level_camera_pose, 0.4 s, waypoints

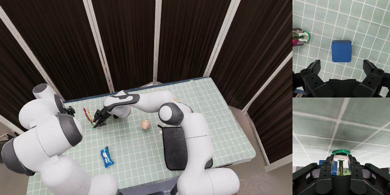R -374 1135 566, -73 57 -38, 46 0 -89, 28. L -524 1017 538, 1 100 0, -89 1 -45, 85. Camera 1160, -1 82 57, 100 1 0
R407784391427557462546500411028 L369754385501600500411501455085

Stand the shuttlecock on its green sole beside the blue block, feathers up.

R407784391427557462546500411068
